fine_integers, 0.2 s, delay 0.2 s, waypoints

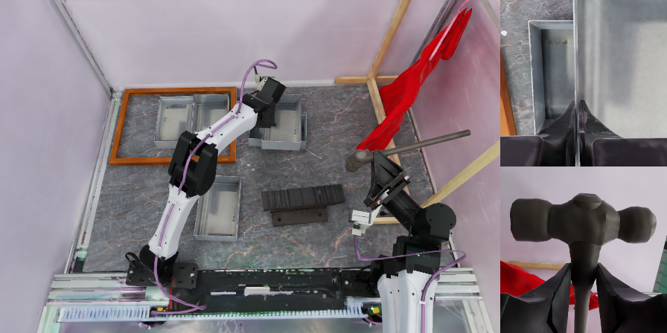R 232 -234 325, 74 67 10, -25 12 96, 26. L 504 31 85, 62 -3 -78, -3 -100 1, 3. Camera -165 30 998, 48 4 -88, 5 -100 -2
23221,-23428,32473,4821,16346,16133,2571,50416,3059,8544,29488,-325,10235,263

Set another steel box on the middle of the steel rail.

23076,-23423,33121,4471,16121,16041,0,43892,-743,18489,26155,-6900,9336,0
